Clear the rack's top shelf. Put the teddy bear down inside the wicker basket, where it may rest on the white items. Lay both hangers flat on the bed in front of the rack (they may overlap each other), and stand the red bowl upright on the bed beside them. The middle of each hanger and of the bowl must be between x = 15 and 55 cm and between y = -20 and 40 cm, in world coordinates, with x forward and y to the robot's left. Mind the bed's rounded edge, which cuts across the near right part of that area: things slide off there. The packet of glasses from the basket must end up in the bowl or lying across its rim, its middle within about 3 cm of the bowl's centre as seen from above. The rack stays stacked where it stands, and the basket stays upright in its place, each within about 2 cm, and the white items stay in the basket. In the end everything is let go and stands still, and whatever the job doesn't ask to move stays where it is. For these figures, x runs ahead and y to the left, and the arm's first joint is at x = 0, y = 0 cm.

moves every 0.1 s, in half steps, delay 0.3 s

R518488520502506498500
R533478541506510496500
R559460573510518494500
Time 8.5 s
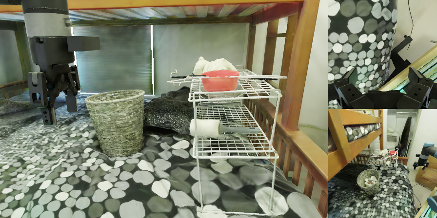C517 R450539357501600498494499400085

R570454591514522494500
R582446606516528494500
R584446608516528494500
R584444608514528492500
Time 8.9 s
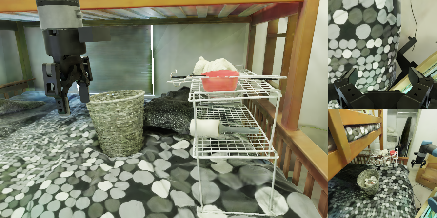C517 R457534366504600503487503401085

R584444610514528492500
R584446610516528492500
R588448610516528494500
R588452610516526494500
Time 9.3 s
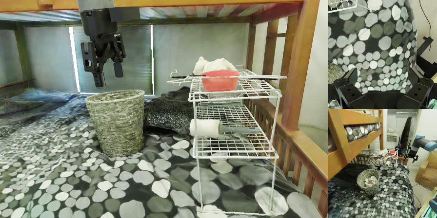C517 R472523385509599511470514406085

R588456612514526494500
R588462614514526492500
R588466616514526492500
R590474618514526494500
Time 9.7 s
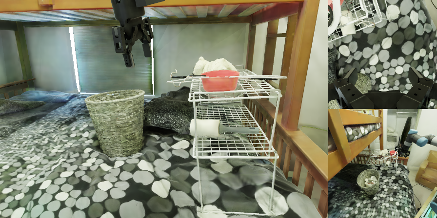C517 R489513405517597519455524414085

R590478618512524494500
R592488618512522494500
R592492618512522494500
R590498618512522496500
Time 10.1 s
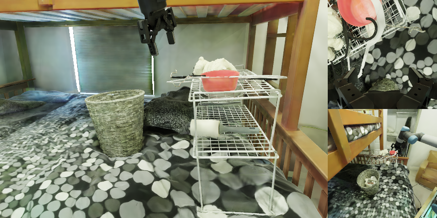C517 R505507426525594524443534425085

R592498618510522496500
R586510610510518496500
R582518604508516496500
R560534575506512498500
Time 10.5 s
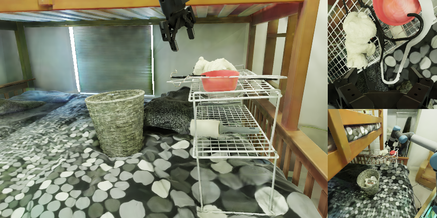C517 R522504447532591528435542437085

R543540553502508498500
R518534520
R508516510
R500506502
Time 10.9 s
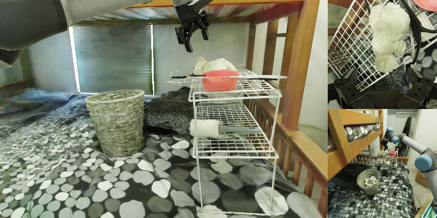C517 R535507464537588529431547445085

R500504502
R500506502
R498508502
R498506500
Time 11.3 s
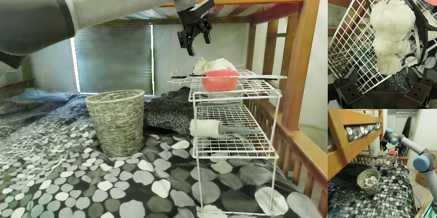C517 R537509466538588529430547446085

hold
hold
hold
hold
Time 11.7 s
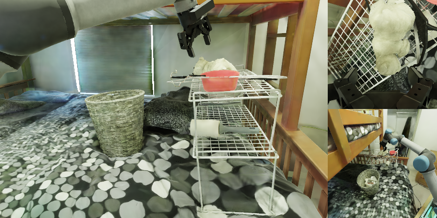C517 R537510466537588528430547446085

R494512502498498502500
R490526504496496506500
R498546510496496506500
R512560516
R522566520
R524566520
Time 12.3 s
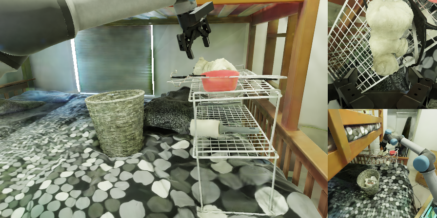C517 R536513466535589528430545444085

R518554516
R514548512
R508530508500500500460
R504520504500500500460
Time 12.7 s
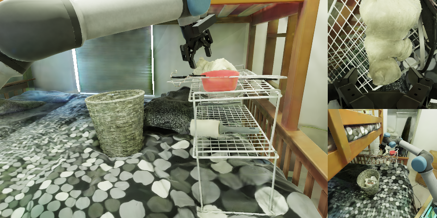C517 R539522469535590527430544444085

R502510502500500500460
R500508500500500502460
R500506500500500502460
R500506500500500500460
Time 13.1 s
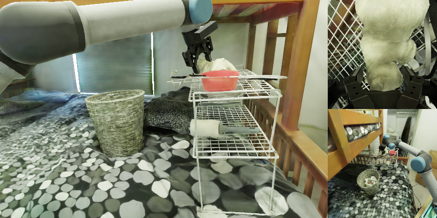C517 R541527470535590528430544444059

R502504500500500500460
hold
hold
hold
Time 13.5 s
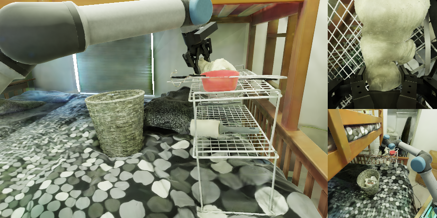C517 R541527470535590528430544444052

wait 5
R498480498
R494460496
R482420488498498500490
R472398479496498500490
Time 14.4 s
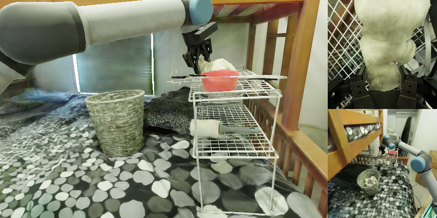C517 R541527470534590528430544444052

R437392467492494502490
R405404458492492504490
R373440451488490504490
R361462451488488504490
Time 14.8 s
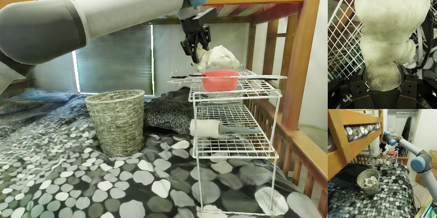C517 R537514468533591526430542442052

R353484453486488504490
R351486453488488504490
R355508455488488504490
R357524455488488504490
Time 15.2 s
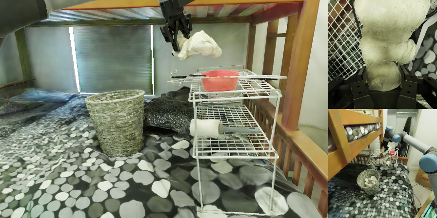C517 R516506459529594521432535435052

R377560463490490504490
R391584470492492502490
R420612482494494500490
R436624491496494500490
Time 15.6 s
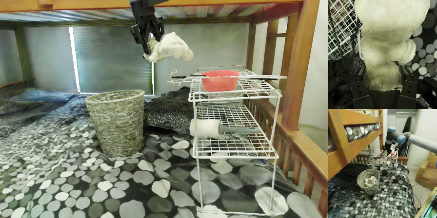C517 R491510451524596515436527428052

R462634499
R474636503498498500490
R486638508
R490644510
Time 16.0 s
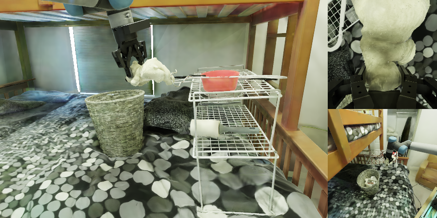C517 R477531447522597512439523424052

R494646510
R496646512
R496644512
R496644512
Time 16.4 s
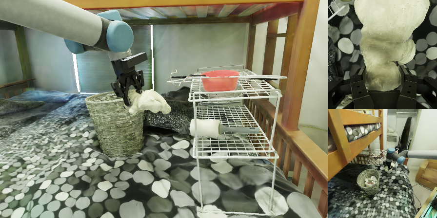C517 R475557448522597511439523424052

R496636508
R496630508
R498618504
R498614504
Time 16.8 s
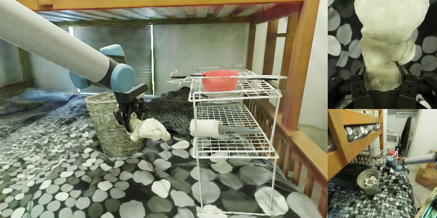C517 R475583450522597511439523424052

R498592502
R496574502
R496550502
R498540502
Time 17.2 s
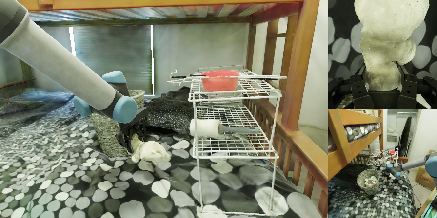C517 R474605450522597511439523424052

R498520502500500500533
R498508502500500500533
R498500502500500500533
R498500502500498500524
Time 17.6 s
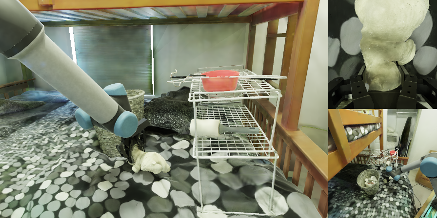C517 R474614450522597511439523424052

R498500502500498500512
hold
hold
hold
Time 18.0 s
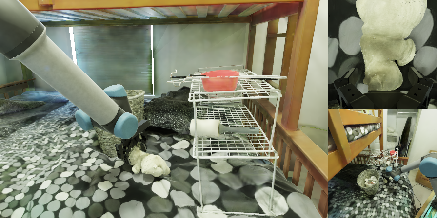C517 R474615450522597511439523424084

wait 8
R494476498
R490454494
R480410490
R474386485
R474358477498492500500
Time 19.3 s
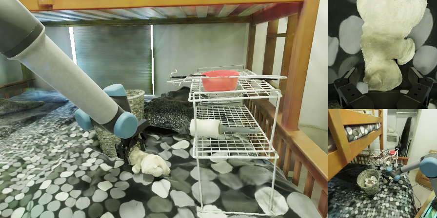C517 R474613450522597511440522423084

R479354472496482498500
R487348464490468498488
R495350460488458498488
R503348454484450498481
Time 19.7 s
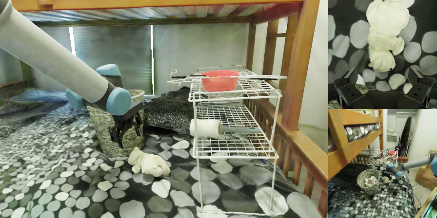C517 R470593447522597511442522422084

R505350452486448498491
R507350452484446498484
R507350450484446498491
R513348452484444496483
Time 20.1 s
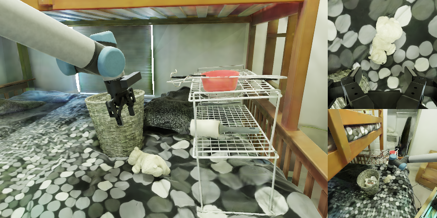C517 R468567440520598508465515407067

R517348454484444496491
R535352461482440498483
R547354465482440498491
R575368476482438498486
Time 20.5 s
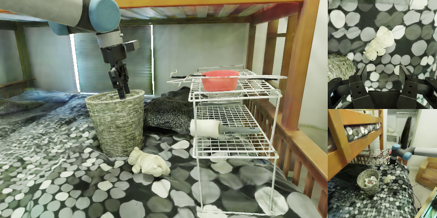C517 R469541432519598505500505400051

R592382486482438496494
R622418506482444498493
R636444519484452498500
R645474533486460500500
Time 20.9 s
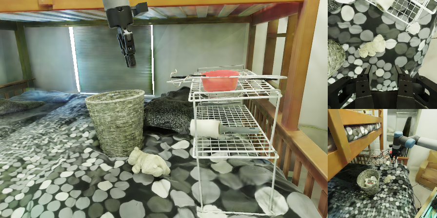C517 R479516427519598501538494408034

R645484535488464498500
R639500535490468498500
R633508531490470498500
R598524520494480500500
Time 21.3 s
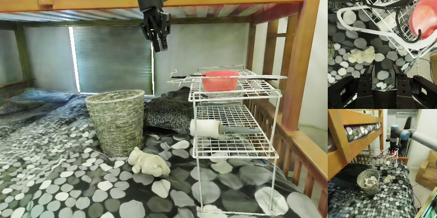C517 R503506432521598498564485425030

R564536509496488500500
R526530499
R512514496
R504502496
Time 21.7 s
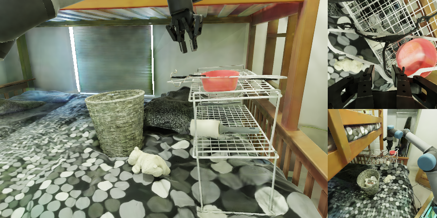C517 R524508438522597497576481437030

R504502496
R504502496
R502502494
R502500496
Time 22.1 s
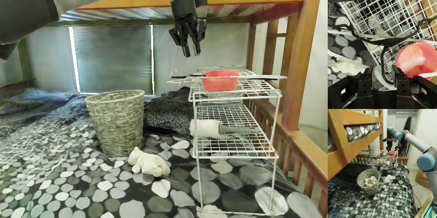C517 R526510438522597497576480439030

hold
hold
hold
hold
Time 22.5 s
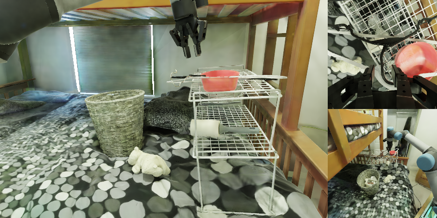C517 R526511438522597496576480438030

R500514500
R500530502498500502500
R504548500
R508556500
R510560498
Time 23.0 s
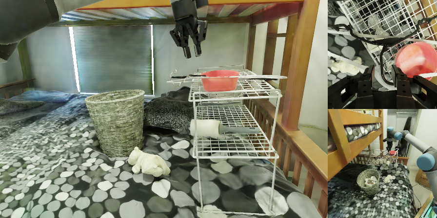C517 R526512438522598496576480438030

R510552498
R508538498
R506530498
R502514498500500500470
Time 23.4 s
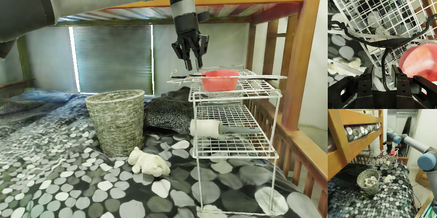C517 R528523437521598495576480438030

R500502498500500500470
R498494500502500498472
R500496502502500498488
R500496500500500500492
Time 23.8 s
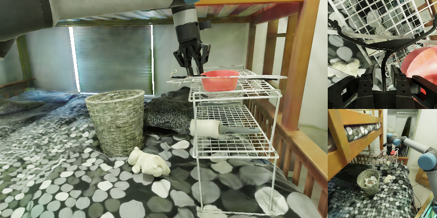C517 R529528437521598495576480438020

R500496500500500500492
R498500500500500500492
hold
hold
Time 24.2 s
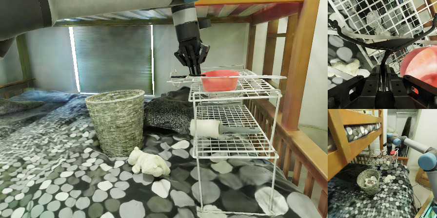C517 R529527437521598495576480438007

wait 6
R498478500
R496456498
R494414496504502498492
R492392496508504496492
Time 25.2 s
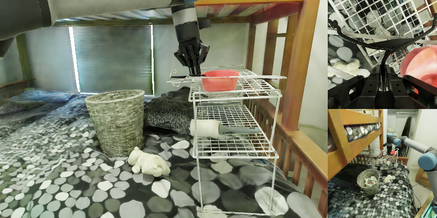C517 R529527437521598495576480438007

R468380481510506494492
R443386467510506494492
R405420444510506496492
R383450434508504496492
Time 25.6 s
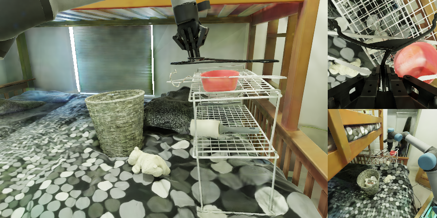C517 R527511436523597498575481437007

R367482425506504498492
R365490425506504496492
R365498427506504498492
R363498427506502496492
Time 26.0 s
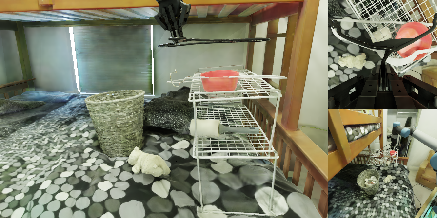C517 R510498427525597503572483433007

R365498427
R365500427504502498492
R367514429504504498492
R367528429506504498492
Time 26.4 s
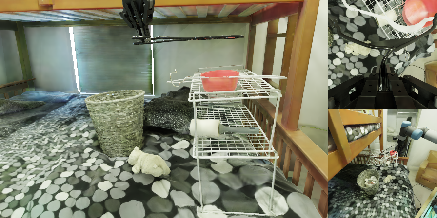C517 R486498413527596505571484431007

R375556435504502498492
R383574440504502498492
R405604454
R423620462504502498492
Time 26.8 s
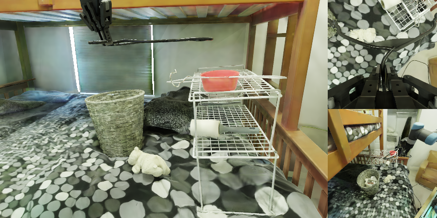C517 R462501400528596508569485429007

R448640479
R464648487
R482652498
R490652502
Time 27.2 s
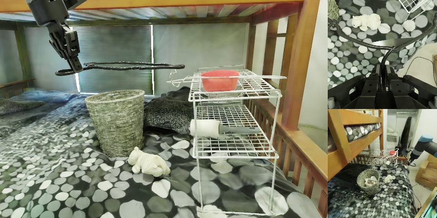C517 R446520392530595509568486428007

R494652504
R494656504
R494656504
R496656504
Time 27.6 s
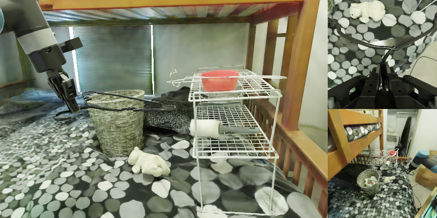C517 R442547391530595510568486428007

R494654504
R494654502
R494646502
R496638500
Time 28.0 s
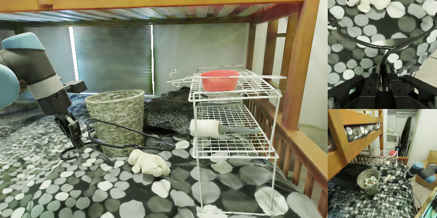C517 R442574392530595510568486428007

R496626500
R496620498
R496600498
R496584498
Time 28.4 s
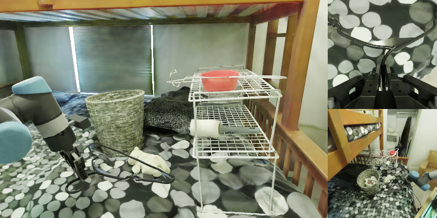C517 R441600393530595510568486428007

R496558498
R496544498
R496524496498500500526
R496512498498500500526
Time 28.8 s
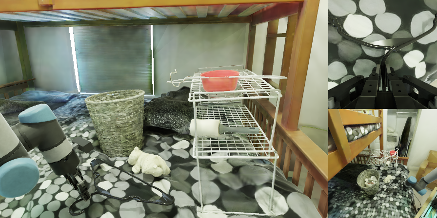C517 R441617393530595510568486428007

R496504498500500500526
R496504498500500500514
R498502498
R498502498
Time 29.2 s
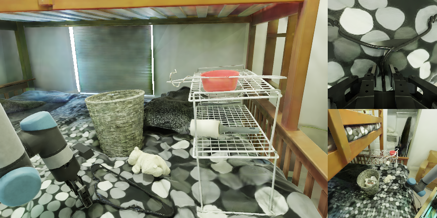C517 R441620393530595510568486428026

hold
hold
hold
hold
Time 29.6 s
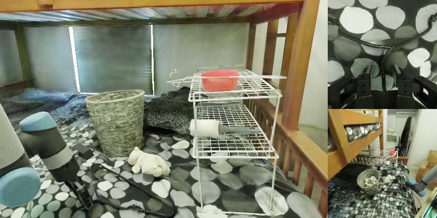C517 R441621393530595509568486428033

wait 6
R492480498
R486458496
R476418492
R470394489
R476368494498492500500
R486360500498486502500
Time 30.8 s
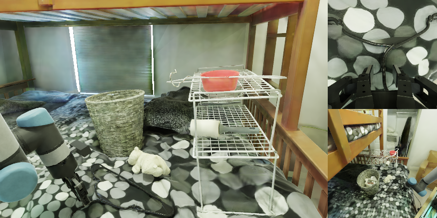C517 R439616392530595509568486428033

R510354510496476502500
R524354514496470504500
R542356521494464504500
R548358521492462504500
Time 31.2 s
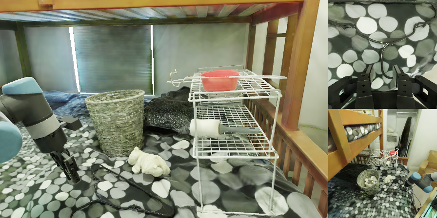C517 R435594391528596509572485432033

R553360525492460504500
R552360523492460504500
R553362525492460504500
R553362525492460504500
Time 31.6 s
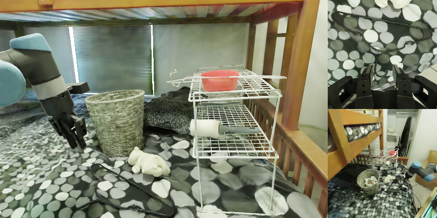C517 R441569395523597511586485451033

R561366529492458504500
R565370531492458504500
R575380538492460504500
R581386542492460506500
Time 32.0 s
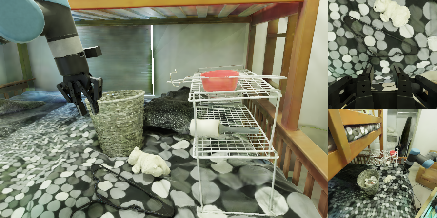C517 R450545400517598510596486475033

R593400548492462506500
R601408554492462506500
R611430560492466504500
R617442564494466504500
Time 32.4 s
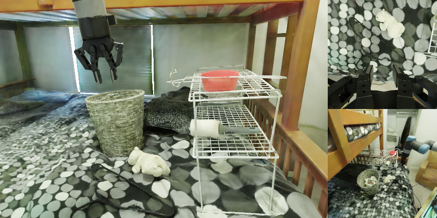C517 R464524407511599509599489502033

R621466568494472504500
R625476571494474504500
R623488573494476502500
R625490573496476502500
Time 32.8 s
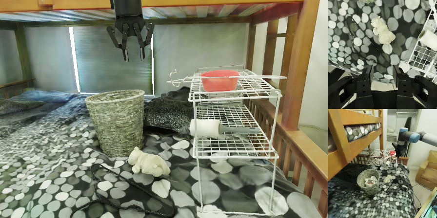C517 R483511418506600506597492524033

R619500568496478502500
R613508562496480504500
R577526542496486502500
R548536523498492500500
